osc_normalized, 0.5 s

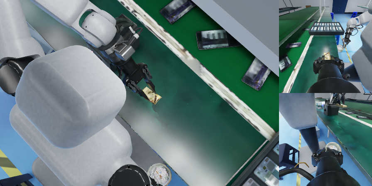R 62 -218 -36, 26 70 -67, 94 -35 0, 7. L 247 -43 124, 3 -71 -71, -100 -5 0, 28. Camera 5 -232 1284, 18 19 -97, 71 -70 0

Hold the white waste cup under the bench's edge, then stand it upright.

[-0.045, -0.002, 0.087, 0.000, 0.000, 0.000, 1.00, 0.042, 0.170, 0.012, 0.000, 0.000, 0.000, 0.42]
